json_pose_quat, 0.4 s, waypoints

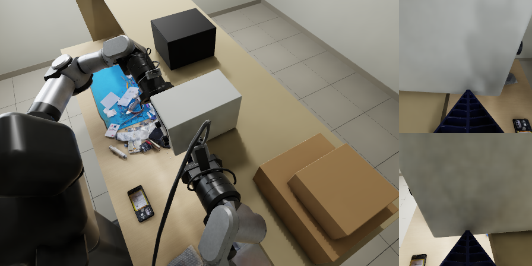R 405 -65 460, 7 94 -32, 100 -7 1, 0. L 404 90 460, 6 -95 -32, -100 -6 -1, 0. Camera 261 -369 1060, 28 48 -83, 87 -49 1
{"right": {"position": [0.405, -0.065, 0.460], "rotation": [0.395, -0.594, -0.554, -0.429], "gripper": 0.000}, "left": {"position": [0.404, 0.090, 0.460], "rotation": [0.397, 0.590, -0.558, 0.428], "gripper": 0.000}}

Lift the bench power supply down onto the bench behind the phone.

{"right": {"position": [0.392, -0.060, 0.462], "rotation": [0.406, -0.583, -0.562, -0.424]}, "left": {"position": [0.390, 0.085, 0.461], "rotation": [0.409, 0.582, -0.561, 0.425]}}
